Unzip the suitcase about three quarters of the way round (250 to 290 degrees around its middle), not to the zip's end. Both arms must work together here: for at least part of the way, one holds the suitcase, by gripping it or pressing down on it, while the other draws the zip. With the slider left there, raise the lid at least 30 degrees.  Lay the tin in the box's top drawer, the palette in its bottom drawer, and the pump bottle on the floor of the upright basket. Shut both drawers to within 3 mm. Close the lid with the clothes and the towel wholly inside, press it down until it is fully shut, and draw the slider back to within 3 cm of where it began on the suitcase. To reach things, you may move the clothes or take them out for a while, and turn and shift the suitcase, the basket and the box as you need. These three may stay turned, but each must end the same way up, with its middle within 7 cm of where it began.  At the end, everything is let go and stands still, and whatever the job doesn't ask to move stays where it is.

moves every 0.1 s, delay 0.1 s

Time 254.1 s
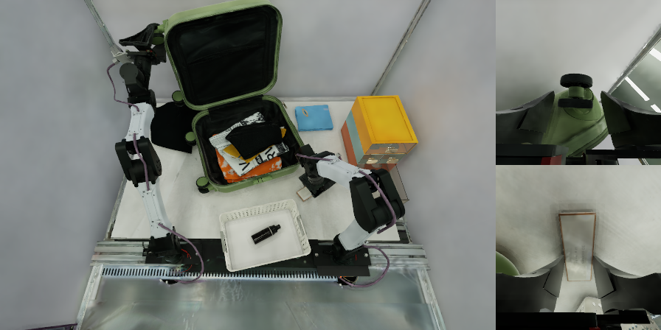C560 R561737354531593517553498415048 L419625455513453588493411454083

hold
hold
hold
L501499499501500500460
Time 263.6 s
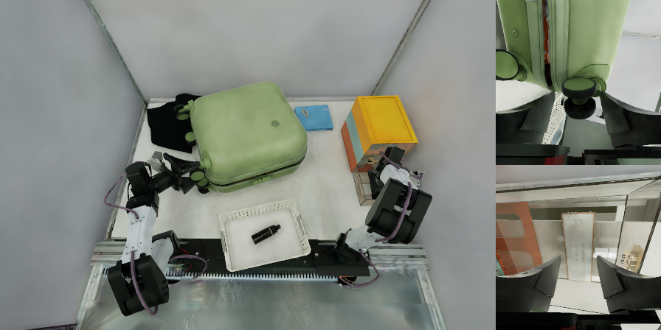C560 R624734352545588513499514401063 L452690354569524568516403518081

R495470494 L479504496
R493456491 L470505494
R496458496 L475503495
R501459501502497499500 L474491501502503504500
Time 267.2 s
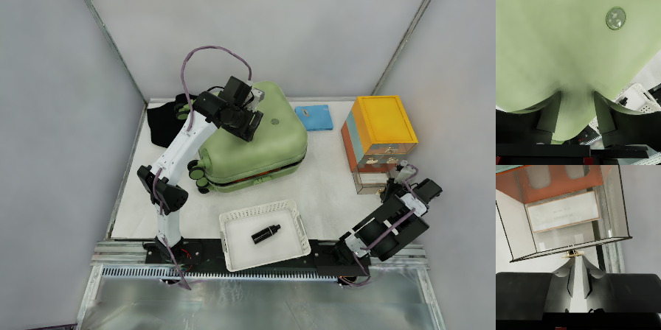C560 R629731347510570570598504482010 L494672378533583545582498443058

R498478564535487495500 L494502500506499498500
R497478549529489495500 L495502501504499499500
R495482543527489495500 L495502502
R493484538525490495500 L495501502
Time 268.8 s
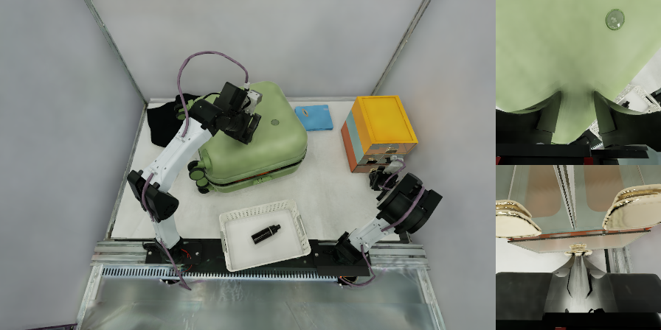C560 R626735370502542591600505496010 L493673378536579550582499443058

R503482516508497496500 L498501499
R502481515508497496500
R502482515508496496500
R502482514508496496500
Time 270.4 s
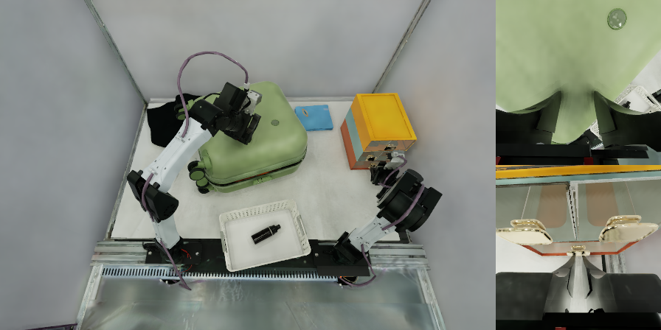C560 R626730375500534594600502499010 L492673378535579550582500443058

R500503497
R500503497
R500503497
R500504497
R500505497
R500506497
R500506497
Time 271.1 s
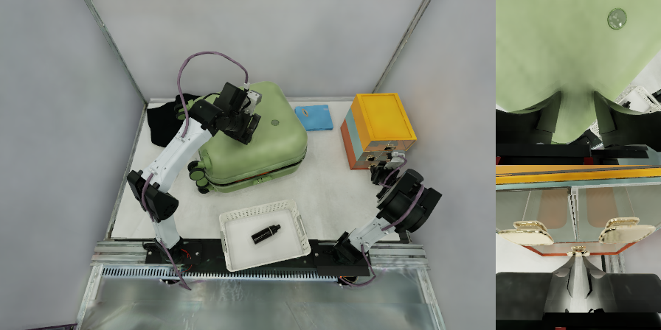C560 R626729375500534594600501499010 L492673378535579550582500443058

R500505497
R499504499499500501500 L500505499
R498502501 L500510499499500501500
R493501487 L498517496496500503500
R488500473499499502500 L497522495493500505500
R483501461499499503500 L496526494491500506500
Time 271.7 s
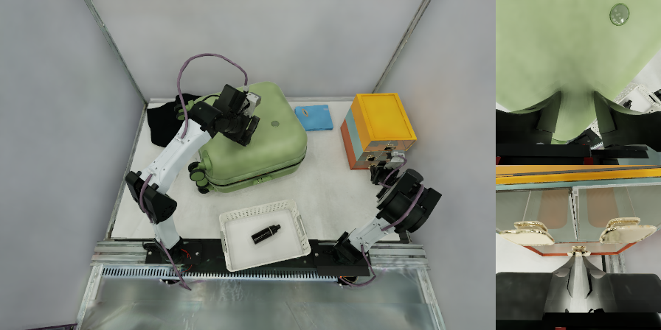C560 R626728375500534594600501499010 L491675377534580549582501443058

R470501463497498507505 L493533490488499508500
R461501471494498511505 L493539488486499509500
R453499480493497514500 L493540488485499509500
R448499484492497517500 L494540488485499509500
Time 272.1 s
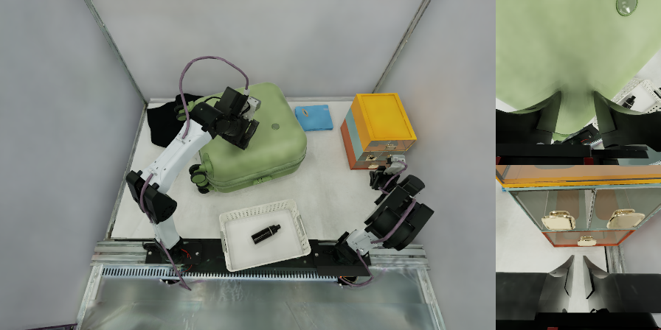C560 R620722368500532595600500500014 L490677375531583547581502442058

R447505483490499519500 L495538489485499508500
R450510482488501521500 L495538489485499508500
R451511482486502521508 L495538489485498507500
R453510483486502521508 L495538489485498507500
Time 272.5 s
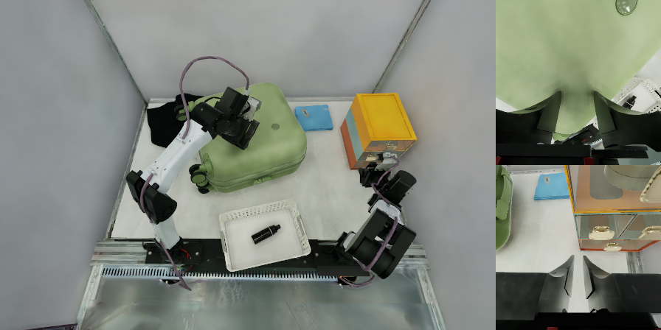C560 R606714367492531595600507506015 L490677375531583547581503441058

R456512484486503520505 L495538489485498507500
R458511489485503519500 L495538489485498507500
R460510493485504519500 L495538489485498507500
R462507498486504518500 L495538489485498507500
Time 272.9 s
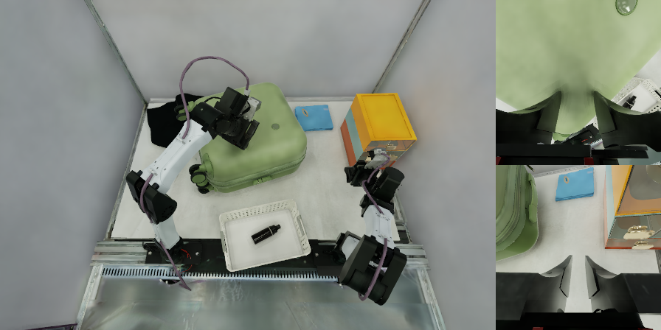C560 R591710365484535592598520509021 L490677375531583547581503441058

R468498508489504518505 L495538489485498507500
R473491517491504518505 L495538489485498507500
R476487523492504518500 L495538489485498507500
R485494518493504515500 L495538489485498507500
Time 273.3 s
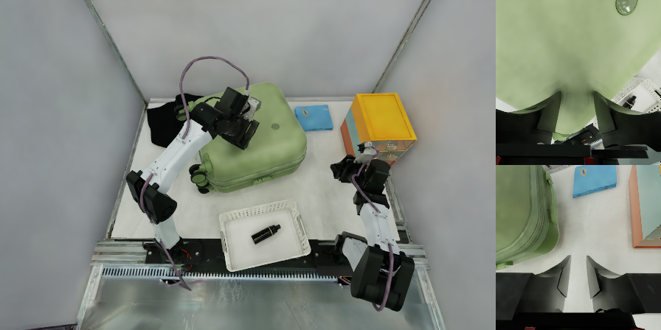C560 R578707368476539589593534510026 L490677375531583547581503441058

R485498521493503516500 L495538489485498507500
R485500526494502517500 L495538489485498507500
R481498533495500518500 L495538489485498507500
R478494539498499520500 L495538489485498507500
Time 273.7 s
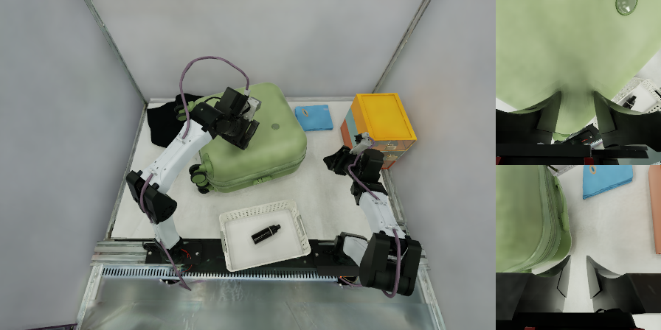C560 R572706374470542586588548507026 L490677375531583547581503441058

R477490541500499521500 L495538489485498507500
R478489538501498520500 L495538489485498507500
R477490539502497521500 L495538489485498507500
R478491541502497522500 L495538489485498507500
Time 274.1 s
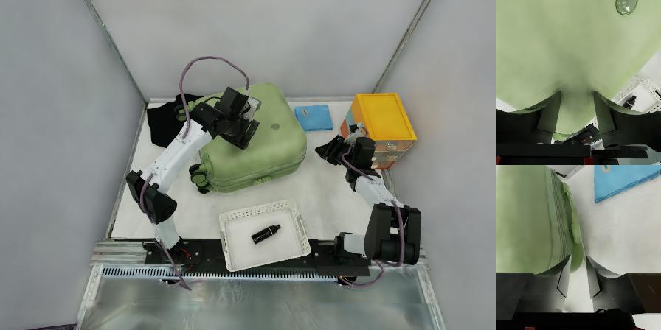C560 R565705385462539584578562506026 L490677375531583547581503441058

R480493538502497520500 L495538489485498507500
R481496539500498521500 L495538489485498507500
R482497540498500521500 L495538489485498507500
R484497539498501520500 L495538489485498507500
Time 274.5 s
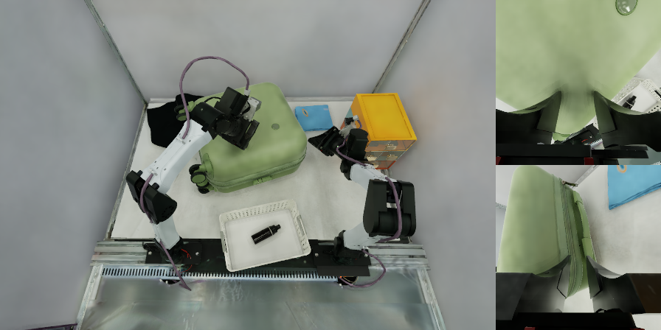C560 R559705396455533583565575506026 L490677375531583547581503441058

R484501540496503520500 L495538489485498507500
R484503540495503520500 L495538489485498507500
R486503538495503519500 L495538489485498507500
R487506540494504519500 L495538489485498507500
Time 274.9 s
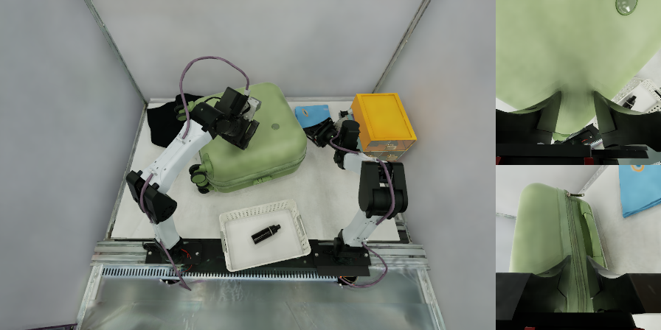C560 R554705408450528582551586502026 L490677375531583547581503441058

R488508541493505520500 L495538489485498507500
R489508539493505519500 L495538489485498507500
R489510541493505518500 L495538489485498507500
R491511542493506518500 L495538489485498507500
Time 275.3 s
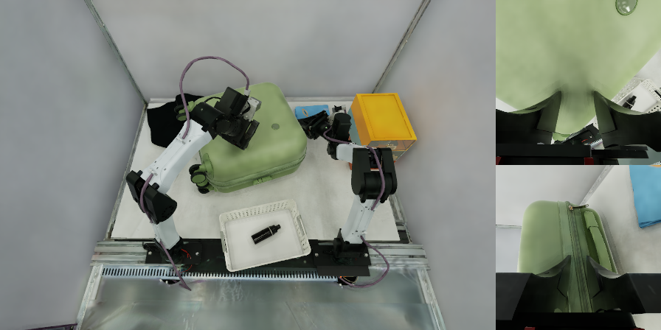C560 R548706420448525582536593495026 L490677375531583547581503441058

R494509537494505515500 L495538489485498507500
R495509537494505513505 L495538489485498507500
R496508533494505512505 L495538489485498507500
R497508534495505510500 L495538489485498507500
